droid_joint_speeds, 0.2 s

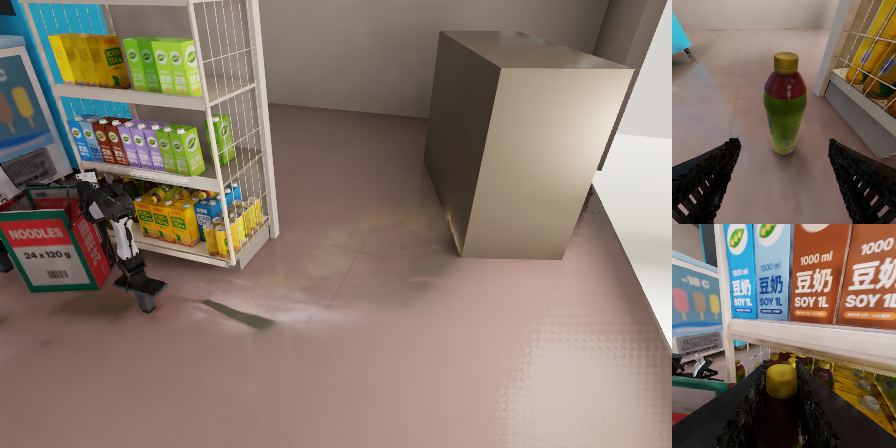R joints 70 78 38 56 41 -11, 237 -97 330, 87 46 21, 46 -89 2, 30. L joints -14 99 19 58 0 1, 377 323 69, 90 -23 -38, -25 -97 0, 94. Camera -907 -1571 1074, 80 27 -53, 32 -95 0

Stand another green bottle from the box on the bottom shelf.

[-0.07, 0.52, 0.02, 0.43, 0.29, 0.00, 0.74, 0.00, 0.00, 0.00, 0.00, 0.00, 0.00, 0.00]
